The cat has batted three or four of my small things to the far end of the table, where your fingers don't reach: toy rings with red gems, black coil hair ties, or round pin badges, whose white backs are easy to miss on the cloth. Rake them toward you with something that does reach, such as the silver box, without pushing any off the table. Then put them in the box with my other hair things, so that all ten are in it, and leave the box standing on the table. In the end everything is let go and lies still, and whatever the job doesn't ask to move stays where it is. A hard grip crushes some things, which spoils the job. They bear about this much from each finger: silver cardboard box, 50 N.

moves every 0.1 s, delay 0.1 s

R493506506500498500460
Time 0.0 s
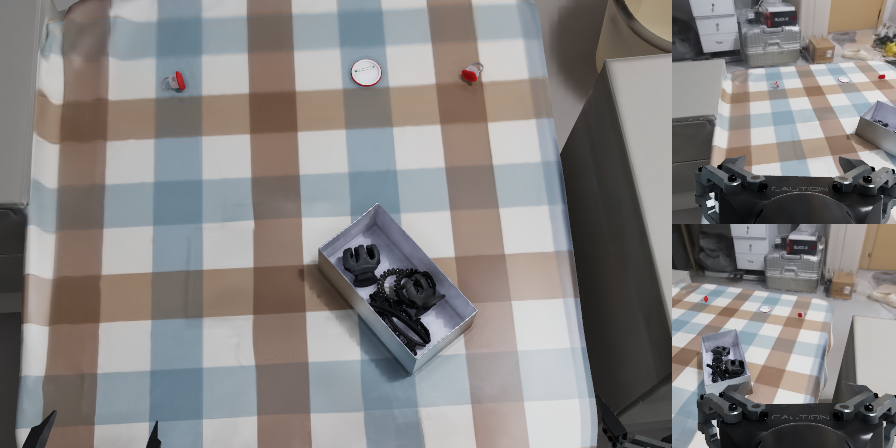C568 R575737305476555580595498530102e597658166 L443740297508557582600500490101e419666152

R487512512500497500460
R474523524500493501460
R464533533500491501460
R459537538500490501461
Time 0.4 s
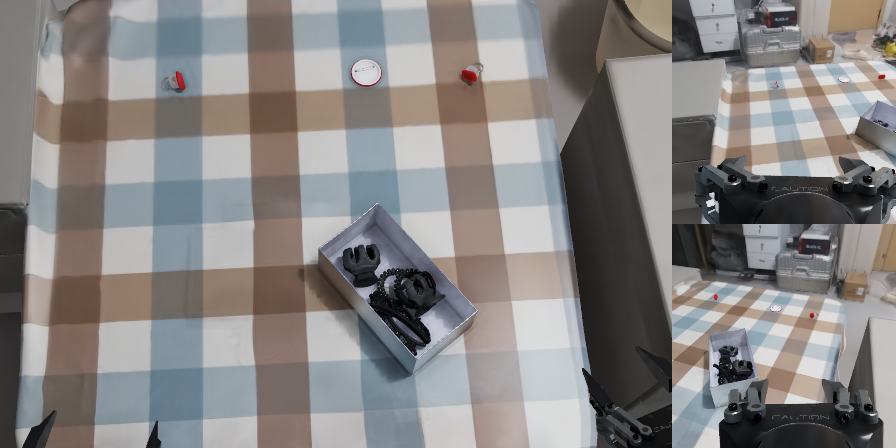C568 R565745314468554578592499538049e598666175 L443740297508557582600500490101e419666152

R457539538500489501473
R458539539500489501488
R458539540501489501500
R458539540501489501500
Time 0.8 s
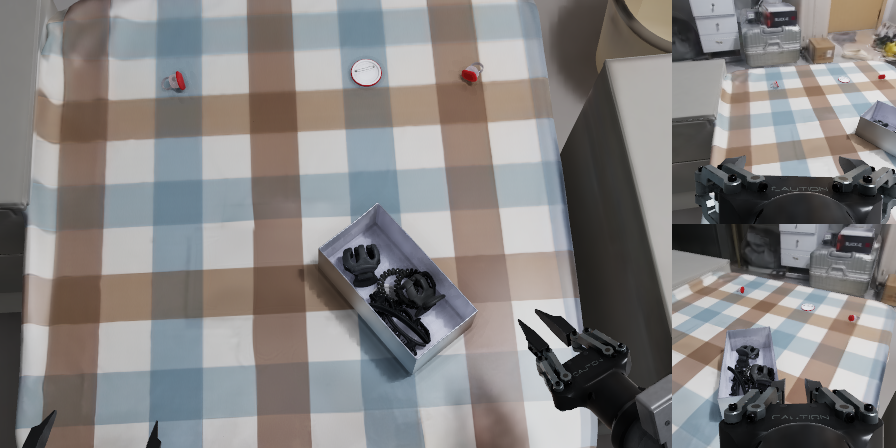C568 R548760330456553572585500553022e596681196 L443740297508557582600500490101e419666152

R459539538500490501500
R471529529499493501500
R481521519499495500500
R493511509
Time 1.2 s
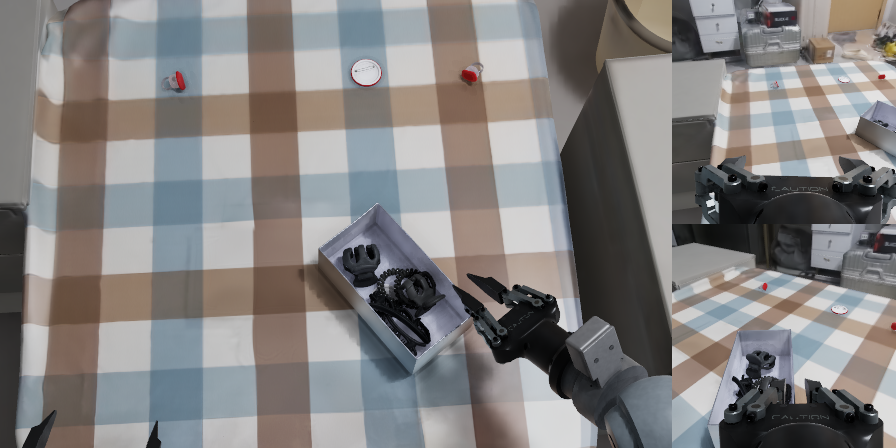C568 R535772342447553567578500562022e590690213 L443740297508557582600500490101e419666152

R497504503
hold
hold
hold
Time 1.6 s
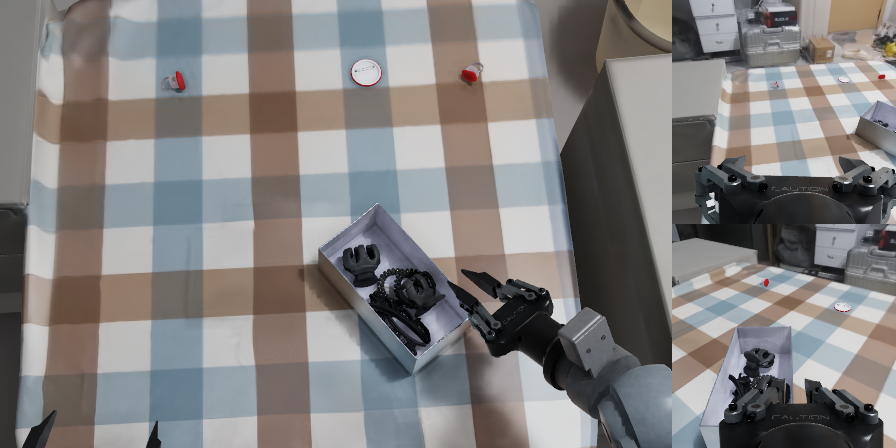C568 R535773343447553566578500562022e589691216 L443740297508557582600500490101e419666152

hold
R500506498
R501513497
R502516496
R502515497
R501512499
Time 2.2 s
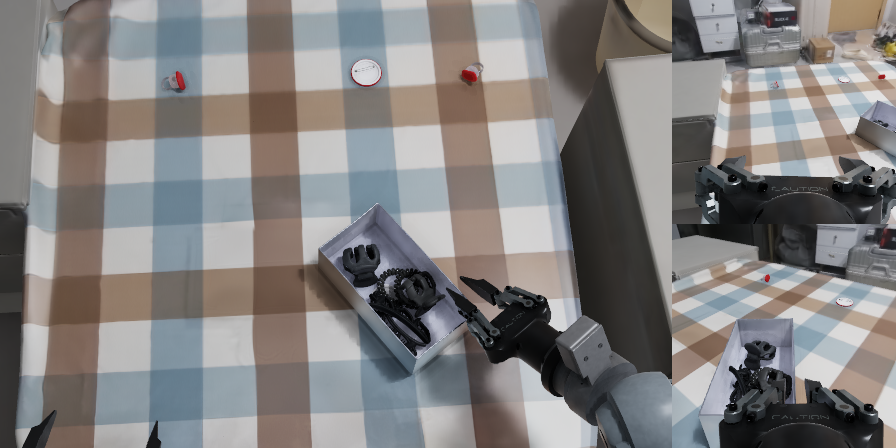C568 R535778342447553566578500563022e588692217 L443740297508557582600500490101e419666152

R500511500
R500507500500499500478
R501503500500499500478
R502501500500500500487
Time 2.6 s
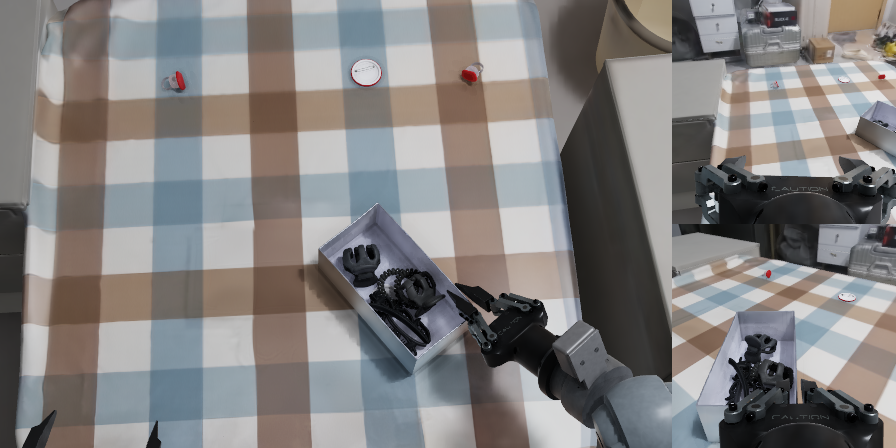C568 R534781342446553566577500563002e587692218 L443740297508557582600500490101e419666152

hold
hold
hold
R501494500
R501487500
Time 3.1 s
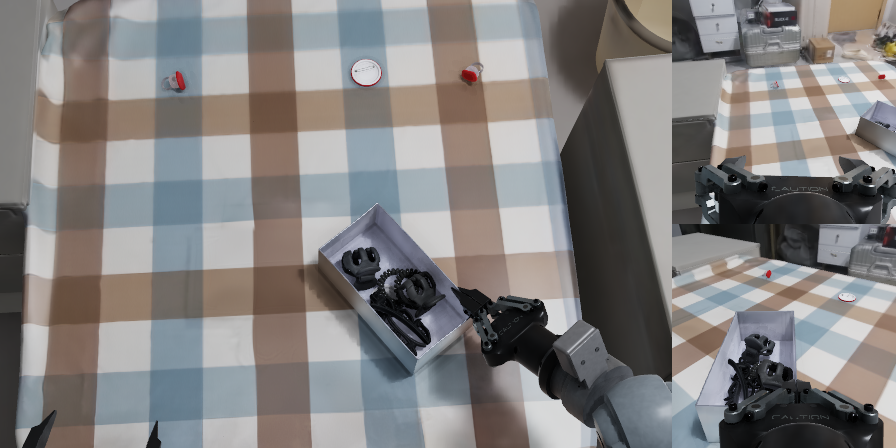C568 R535781341446553565577501563002e588692217 L443740297508557582600500490101e419666152

R501474500
R499464502
R498473503
R498487503
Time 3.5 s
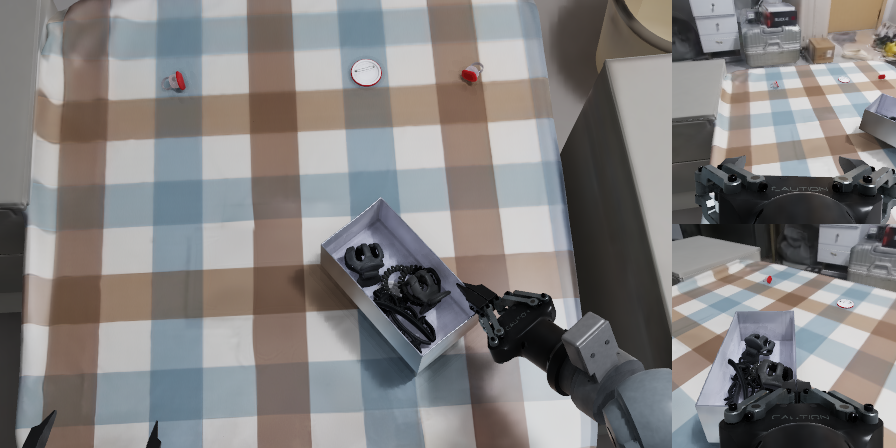C568 R535771341446553565577500564002e590690215 L443740297508557582600500490101e419666152

R500498501
hold
R500498501
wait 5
R503499508499503499498
R505497516497505499499
R509492536495511499498
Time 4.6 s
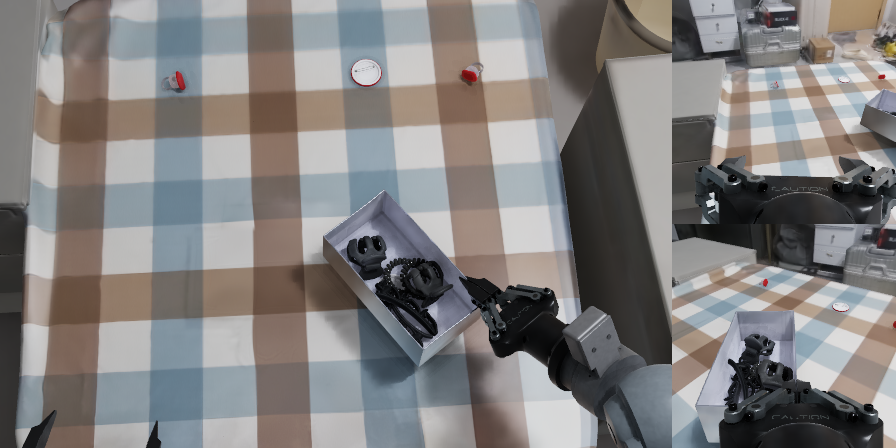C568 R536772343449556566580502560002e589691217 L443740297508557582600500490101e419666152

R513487553493516498498
R514483562492517497499
R515482565492518497499
R517483566492519497499
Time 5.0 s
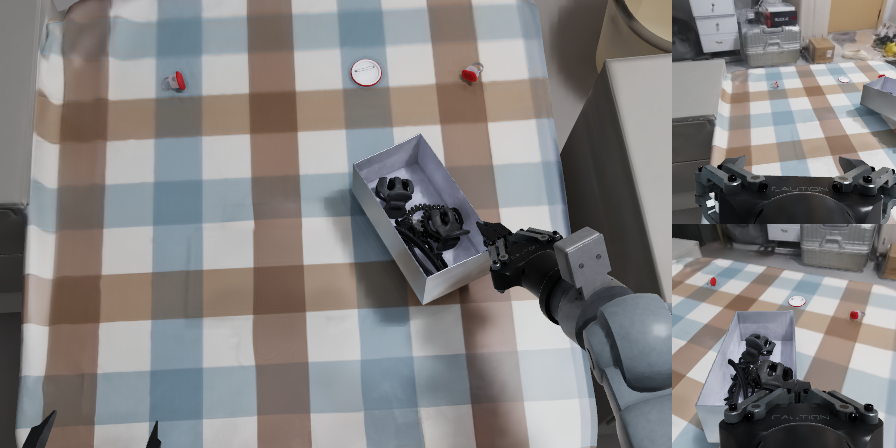C568 R544767365469566568592504538002e581694229 L443740297508557582600500490101e419666152

R517486564491519497499
R517486564491519497499
R517485565491519497499
R517487563491519497499e524454587
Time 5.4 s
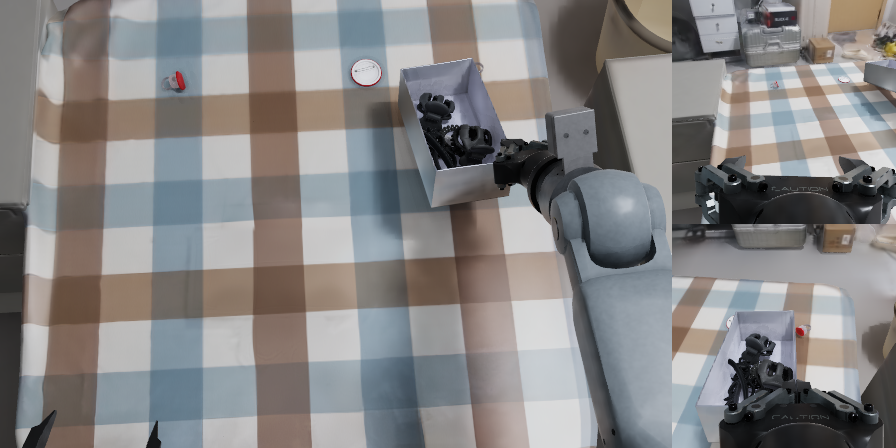C568 R548762389488575565599506511002e571692254 L443740297508557582600500490101e419666152

R528491564488520493499e507445594
R526501556491515493499e484453578
R516509542496507496499
R508524513497503498499
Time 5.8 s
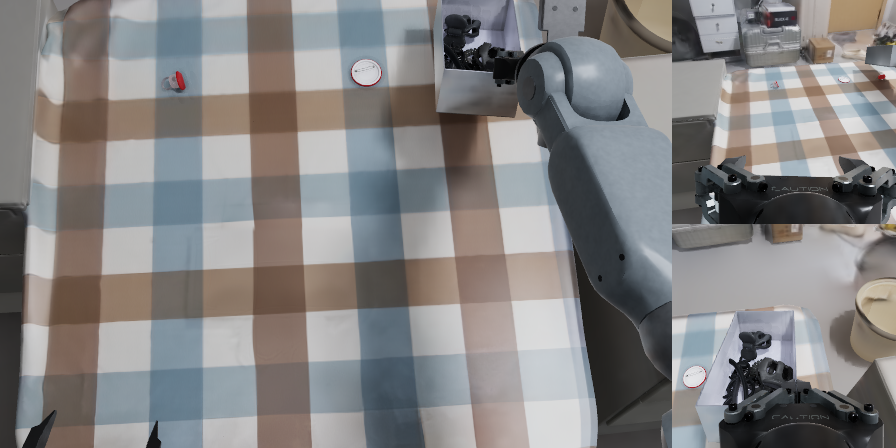C568 R555761410504582557600501491002e571678280 L443740297508557582600500490101e419666152

R507522501498501498499
R503512499
R501505499
R499501494e511500497
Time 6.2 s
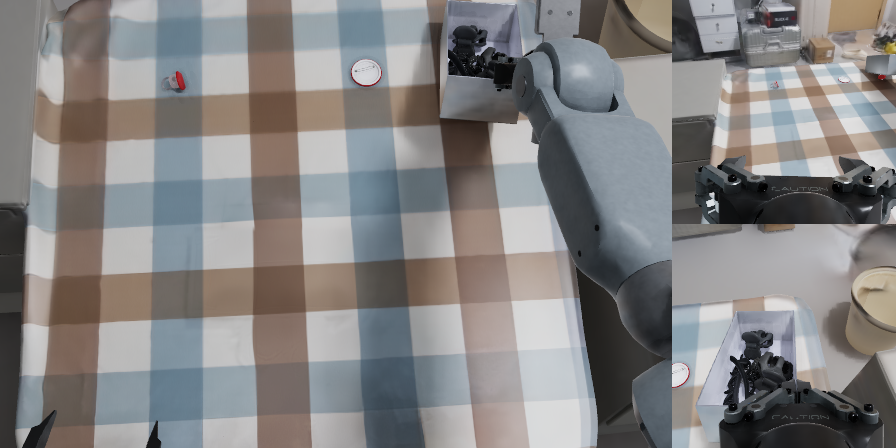C568 R557767410506583556600499490002e569675283 L443740297508557582600500490101e419666152

R499501488e517503491
R503500474
R502500463
R499501457
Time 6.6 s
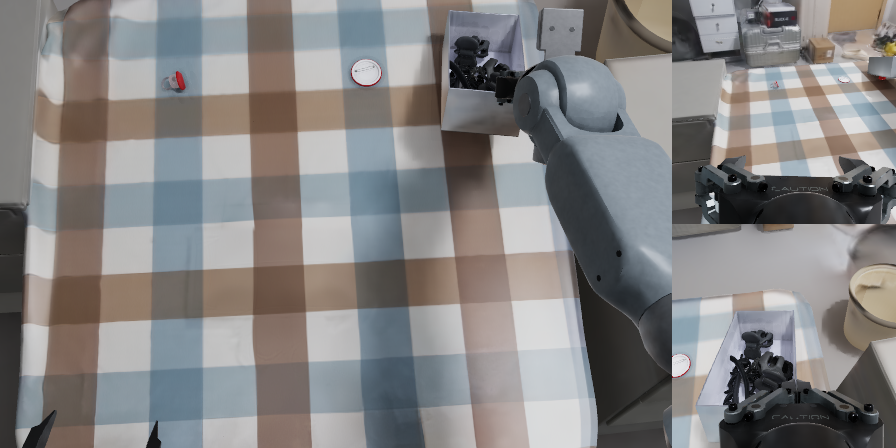C568 R558767401507582556599499490002e576678276 L443740297508557582600500490101e419666152

R498501456
R497501456e531505467
R499501456e533500469
R500500457
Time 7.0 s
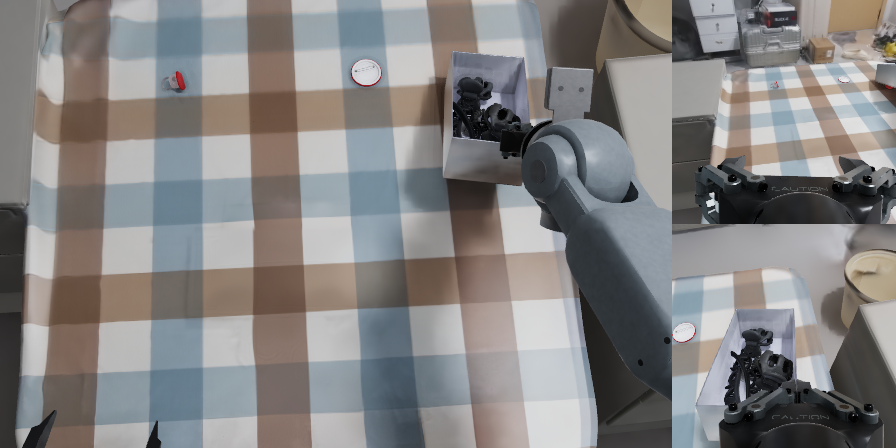C568 R559767383507583556599499489002e587683261 L443740297508557582600500490101e419666152

R498500457
R498500468
R500499479e520490491
R499489491e519485503
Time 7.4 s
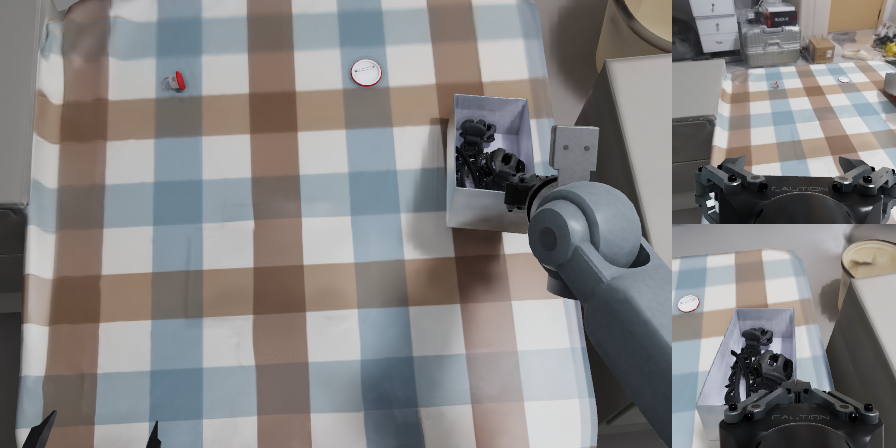C568 R558768369505583556599500490002e595683252 L443740297508557582600500490101e419666152

R501479500
R498473507
R499474508
R500484507e509488509
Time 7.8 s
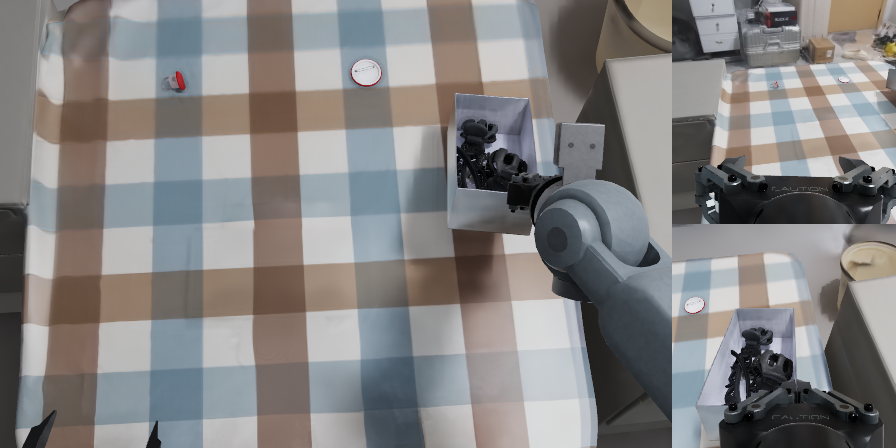C568 R558760369506583555600499491002e600679253 L443740297508557582600500490101e419666152

R500493504e508490508
R502498502
hold
R500498502
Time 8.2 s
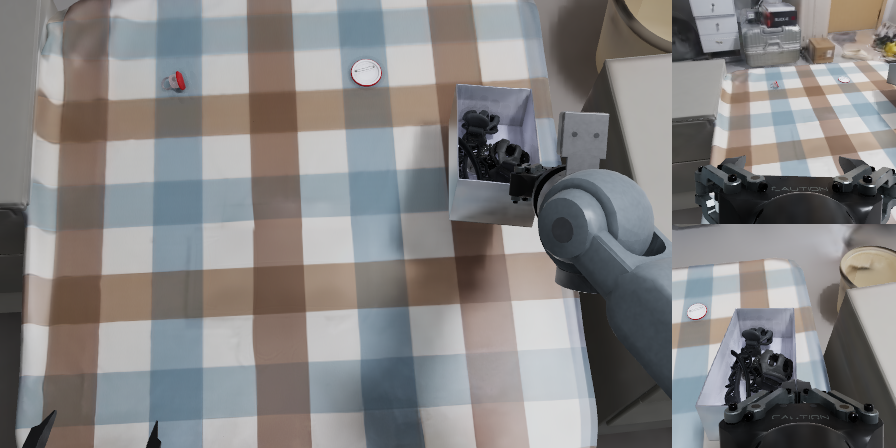C568 R558758370506583556600499491002e601677254 L443740297508557582600500490101e419666152

R500498502
hold
hold
hold
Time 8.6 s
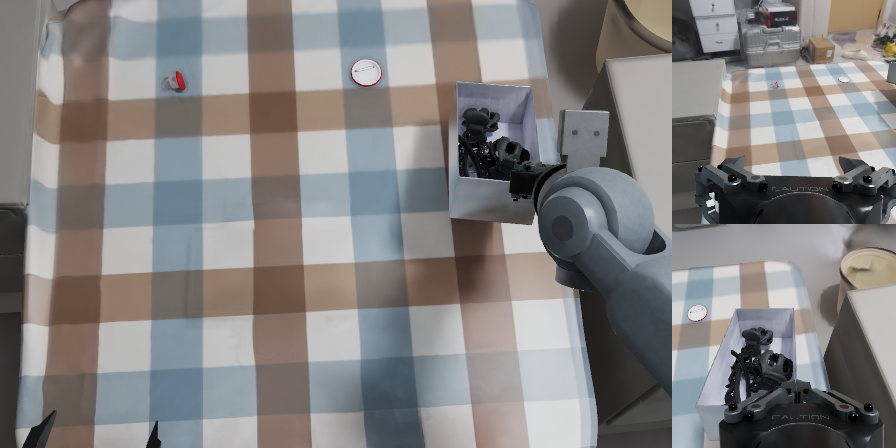C568 R558758371506583556600499491002e601676256 L443740297508557582600500490101e419666152

hold
R496501505
R491502509500499500498
R479503521499497501498e488495527
R470505531499496501498e480492538
R464503541500495500498
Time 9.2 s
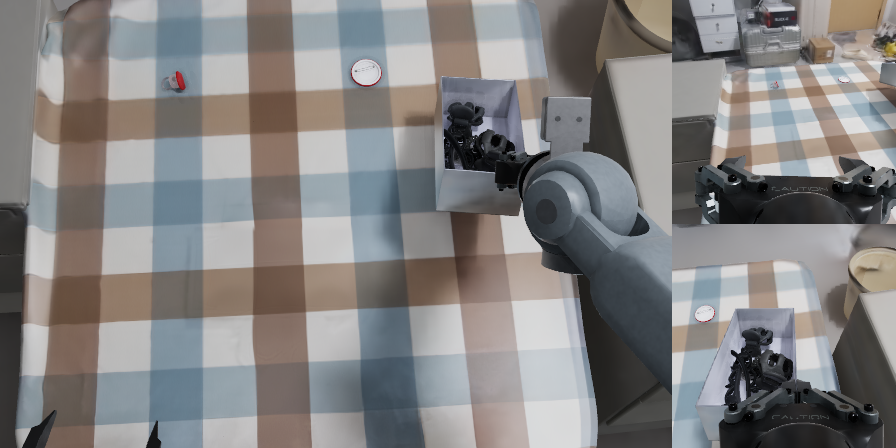C568 R551759378503583555600500494002e595676263 L443740297508557582600500490101e419666152

R462504543499495500498
R462506542499495500499
R464506543499495499499e458485544
R465507541499495499499e455480544
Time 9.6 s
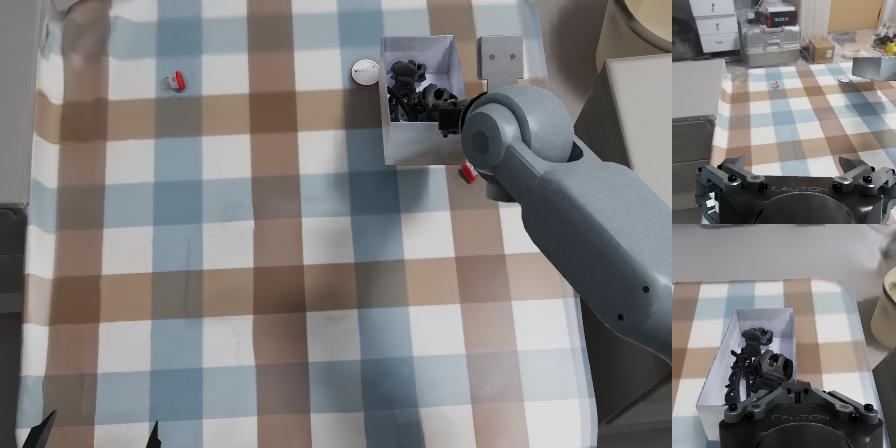C568 R534761395498584554600500503002e579673280 L443740297508557582600500490101e419666152

R467505543499495499498
R479508535499497499498
R490512528
R503516515
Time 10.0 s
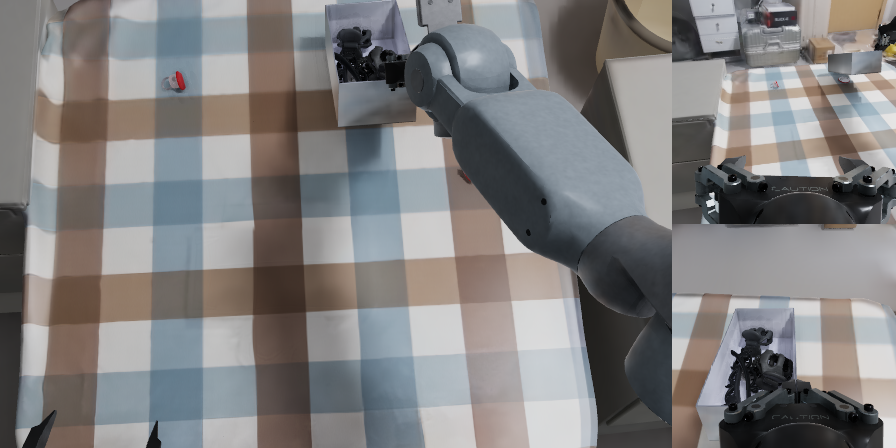C568 R522764410495584554600500509002e562666293 L443740297508557582600500490101e419666152

R506516505
R506512499
R502509497
R500505492
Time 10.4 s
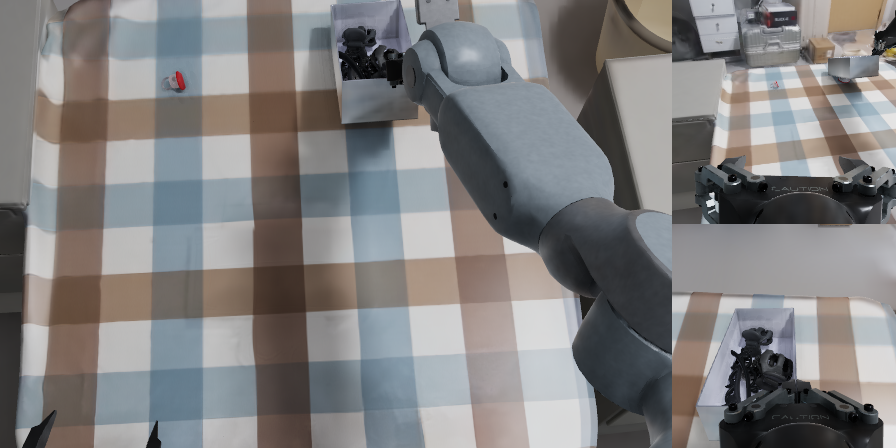C568 R523767411497584554600499508002e556665295 L443740297508557582600500490101e419666152

R501504486e522503495
R501504476e536506490
R503503469
R499503466
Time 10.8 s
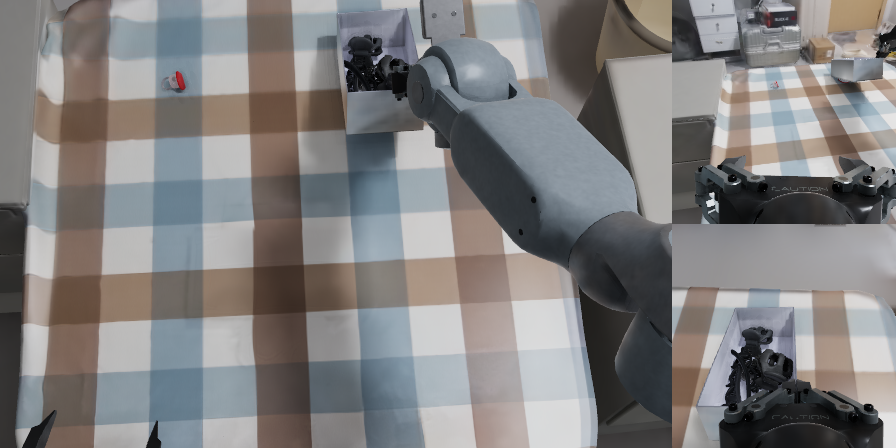C568 R526768404498584554600498507002e565667292 L443740297508557582600500490101e419666152

R497502466
R497502466
R498502466
R498501473
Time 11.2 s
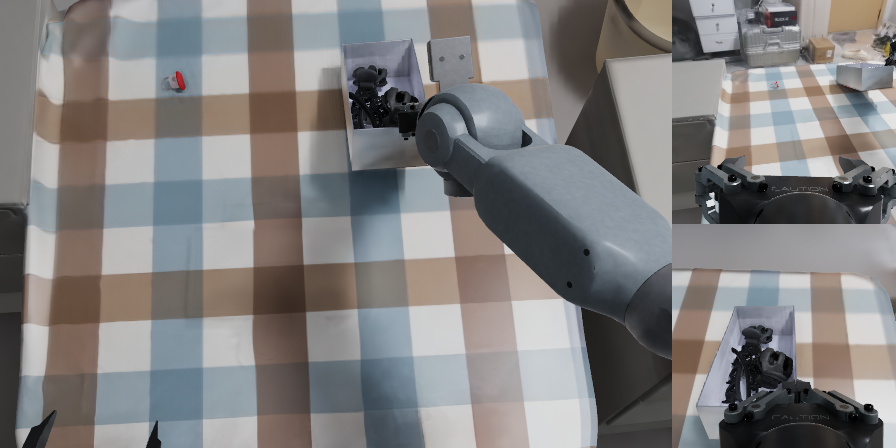C568 R527768392497584554600499507002e577670285 L443740297508557582600500490101e419666152

R498501478e518497493
R497493496e508491505
R497485512
R496489522
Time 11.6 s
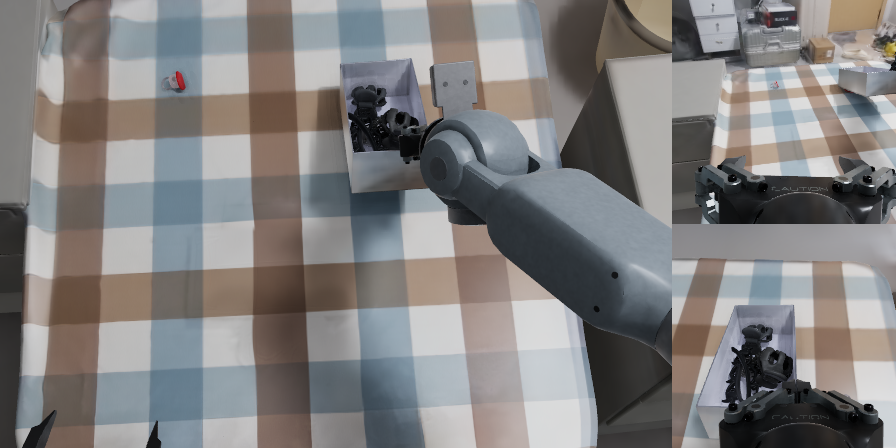C568 R526766389496585553600499508002e581669284 L443740297508557582600500490101e419666152

R495499523
R498510513
R502514504
R502513499e497497504
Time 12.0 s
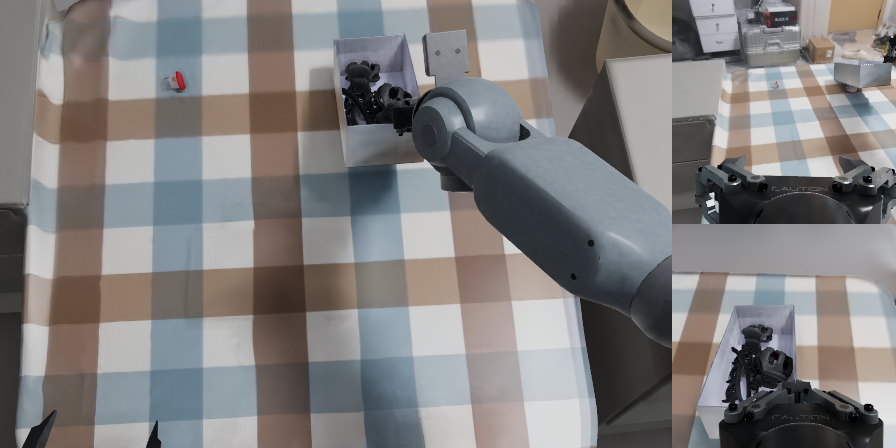C568 R525767395496584554600499508002e577667288 L443740297508557582600500490101e419666152

R500509497e499496504
R500504493
R501502487
R503502475
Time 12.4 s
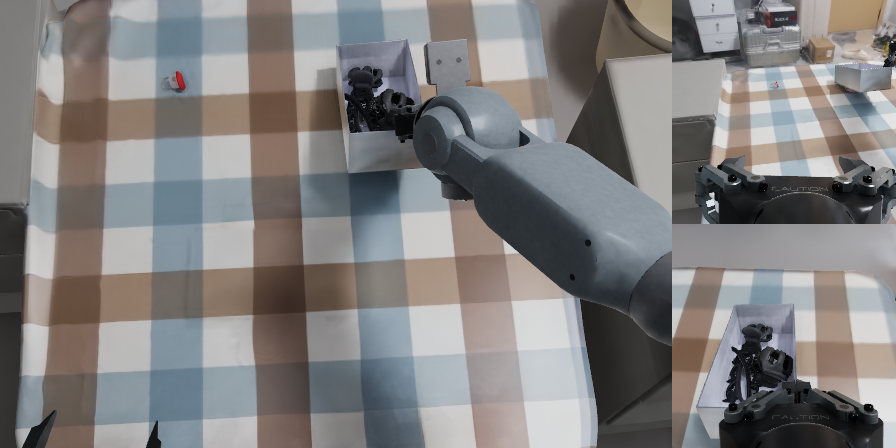C568 R526769393497584554600499508002e579667287 L443740297508557582600500490101e419666152

R502502467
R501502463
R500502463
R500502463
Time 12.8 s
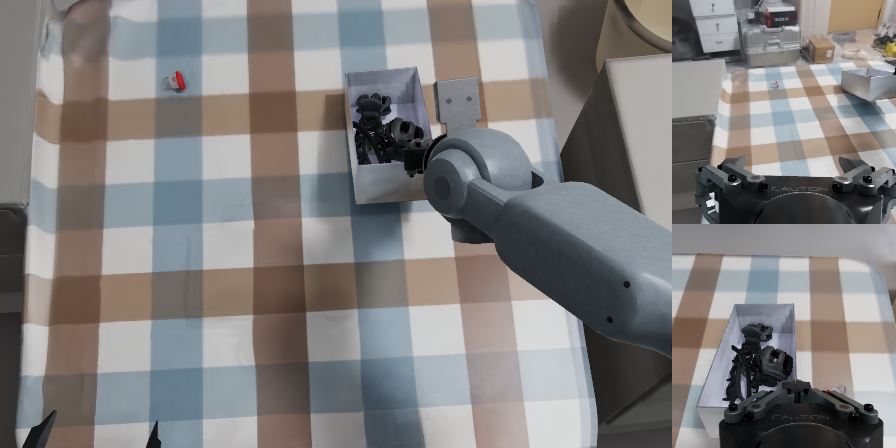C568 R528769380497584554600499507002e587668281 L443740297508557582600500490101e419666152

R501501463
R500501469
R499501477
R498492488
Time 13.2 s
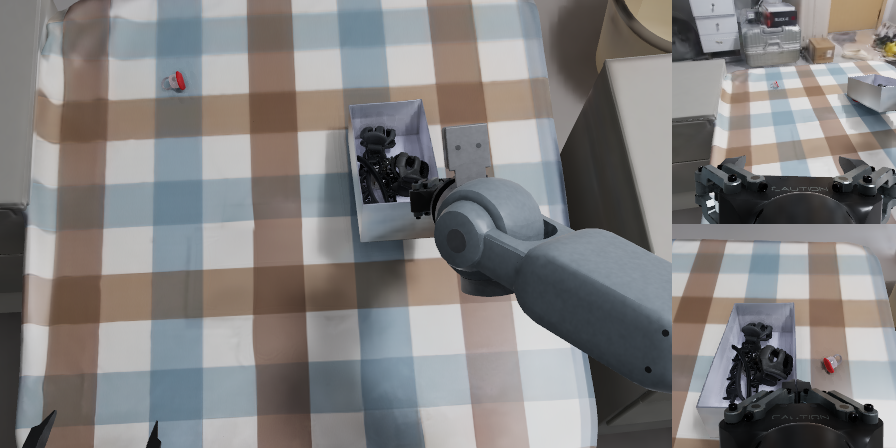C568 R529769369497584554600499508002e594668275 L443740297508557582600500490101e419666152

R498483496
R498472503
R497466507
R497478506
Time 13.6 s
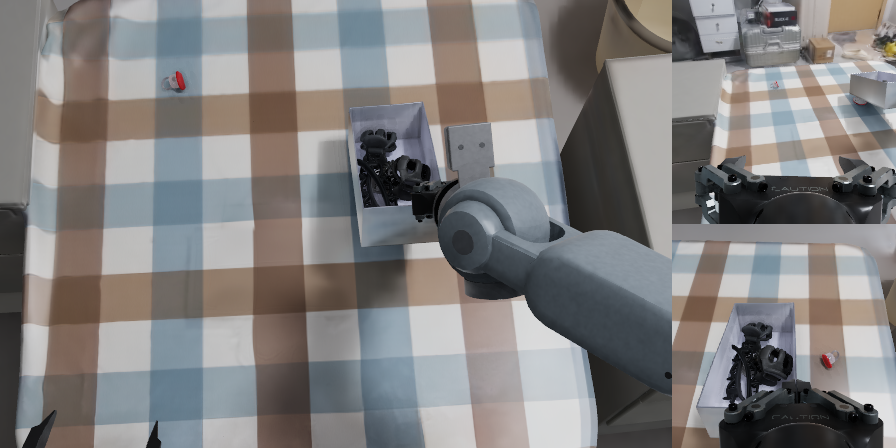C568 R530760368497585553600499508002e597666274 L443740297508557582600500490101e419666152

R497492503
hold
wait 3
R493503494502500500498
R486505490503502500498
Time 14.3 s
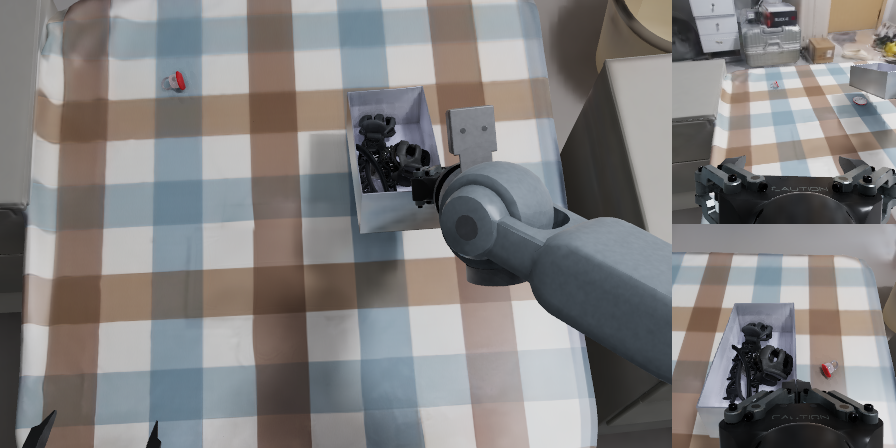C568 R529758369497584555600499507002e597667274 L443740297508557582600500490101e419666152

R467511477506504500498
R453513470510505501499
R443519460510505502498
R444520459510506501498
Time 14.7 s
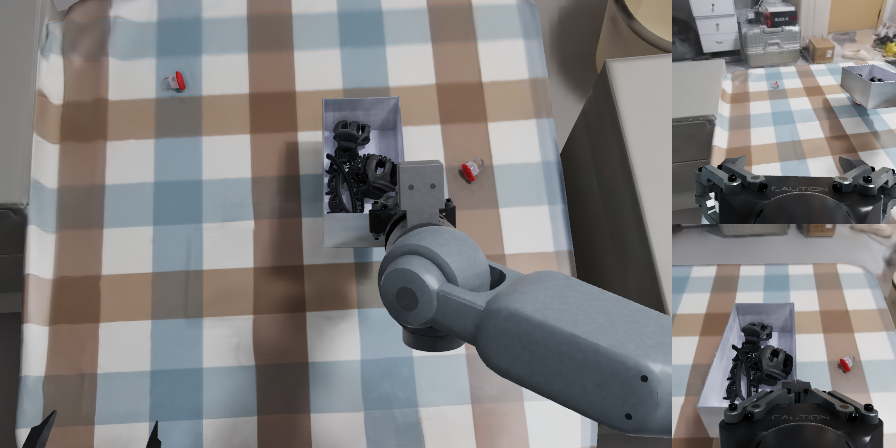C568 R513762360502575566600499499002e587676271 L443740297508557582600500490101e419666152

R445519461511507500499e450540478
R447520461511507500498e445539473
R455526463508507501498
R463529470507506500498
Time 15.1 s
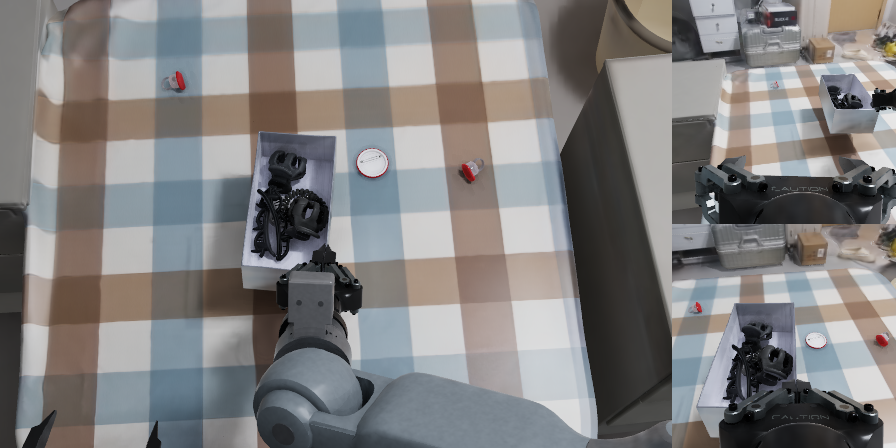C568 R490769345508564577599501489002e569689264 L443740297508557582600500490101e419666152

R483529485504503499498
R497530494
R506521502
R502514500
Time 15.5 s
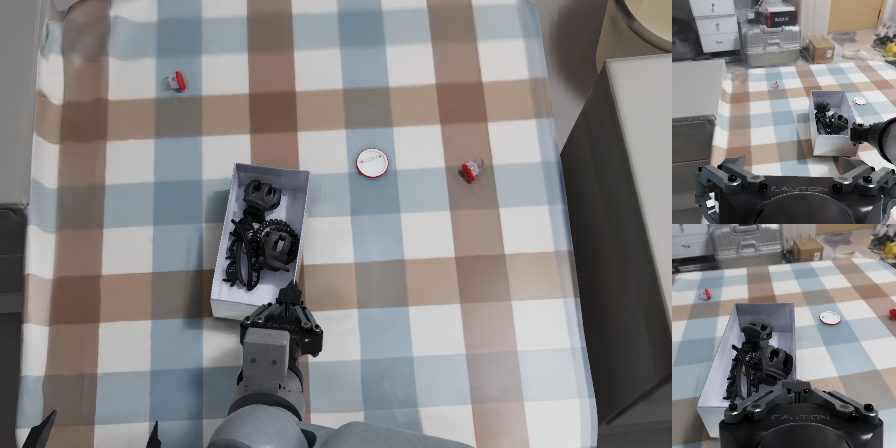C568 R487780342511561578599500486002e558694260 L443740297508557582600500490101e419666152

R498506499
R499502499
R499501500500500500518
R499501500500500500519
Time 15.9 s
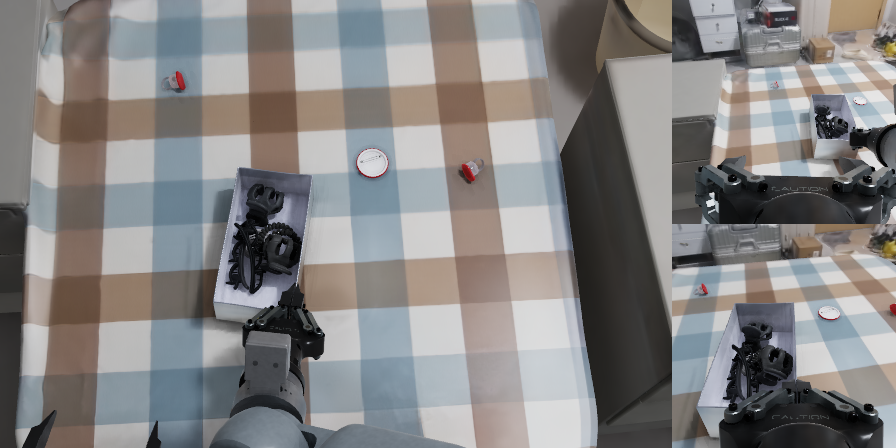C568 R487781342511561578599500486004e557694259 L443740297508557582600500490101e419666152

R499500500500500500515
R499500500500500500505
hold
hold
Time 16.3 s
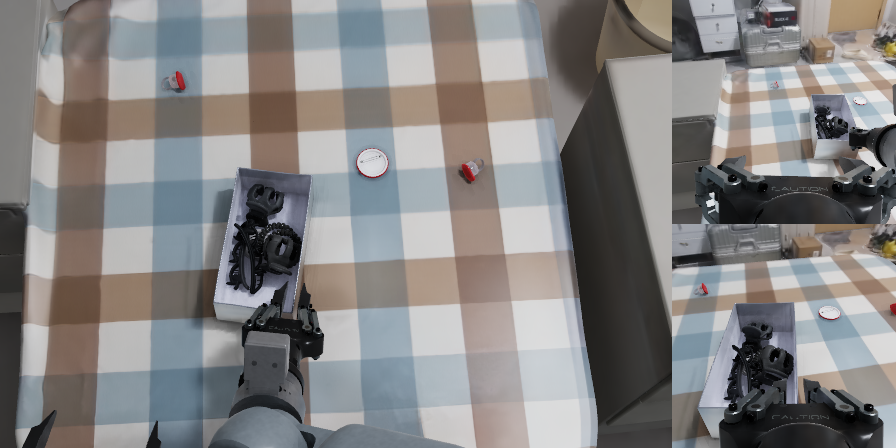C568 R486781342511561578599500486019e557694259 L443740297508557582600500490101e419666152

hold
R500493500
R500486500
R500473500
R500463502
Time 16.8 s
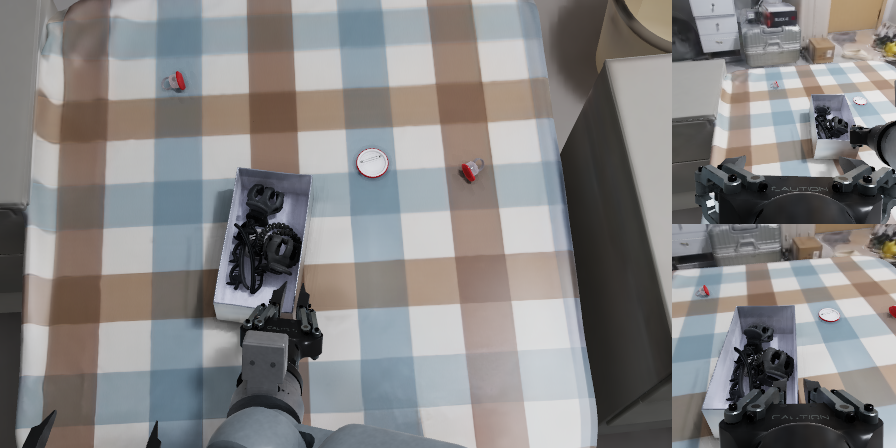C568 R487776341511561578599499486019e558694260 L443740297508557582600500490101e419666152

R498473502e509499498
R497489502e502502496
R501501498
R500502498
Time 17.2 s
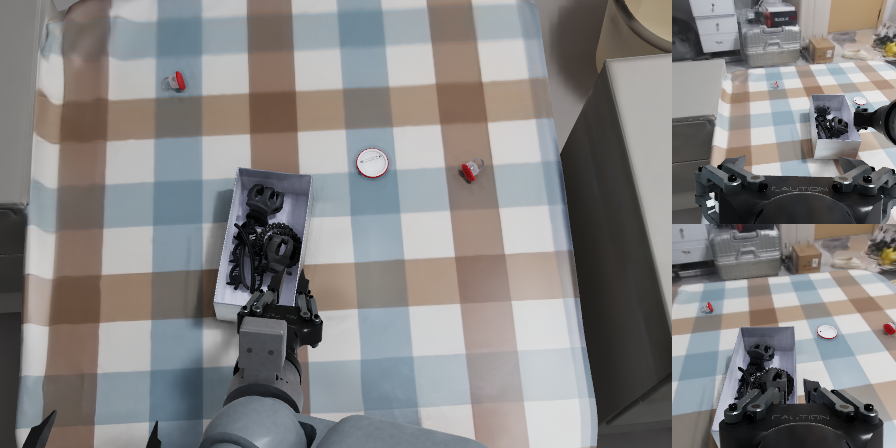C568 R486769342511561579599500486019e561693260 L443740297508557582600500490101e419666152

hold
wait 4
R509496498500498500540 L500500500500500500460
R518492497499496500540 L500500500500500500460
R537483493497492499540 L503505508500500500460
